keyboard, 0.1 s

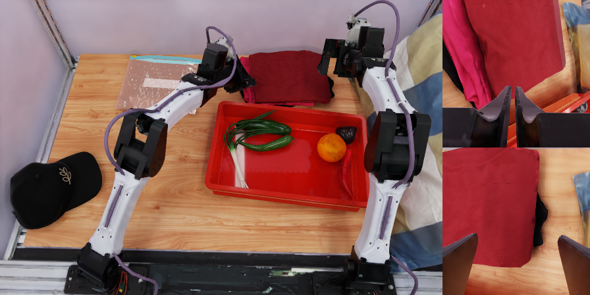R 335 832 777, -15 59 79, 99 16 6, 89. L 84 863 750, 64 46 62, 69 -70 -19, 5. Camera 963, -1 86 51, 100 1 0

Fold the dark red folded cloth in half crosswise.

R> d1 f1 w1 L> d2 f1 w2 x5
